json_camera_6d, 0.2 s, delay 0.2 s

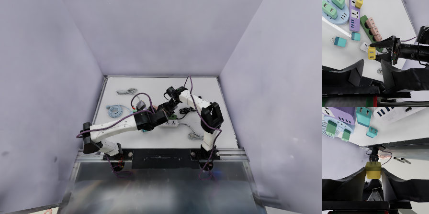R -12 64 872, -59 65 48, 65 73 -18, 41. L -35 67 803, -1 -24 97, 71 -68 -16, 52. Camera 944, 0 -52 -86
{"right": {"position": [-0.012, 0.064, 0.872], "rotation": [0.469, -0.204, 0.859, 0.654, 0.735, -0.182], "gripper": 0.041}, "left": {"position": [-0.035, 0.067, 0.803], "rotation": [-0.703, -0.688, -0.182, 0.711, -0.684, -0.162], "gripper": 0.052}}

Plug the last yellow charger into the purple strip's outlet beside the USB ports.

{"right": {"position": [-0.012, 0.064, 0.872], "rotation": [0.470, -0.206, 0.858, 0.654, 0.734, -0.182], "gripper": 0.000}, "left": {"position": [-0.028, 0.071, 0.833], "rotation": [-0.698, -0.690, -0.192, 0.716, -0.680, -0.160], "gripper": 0.052}}
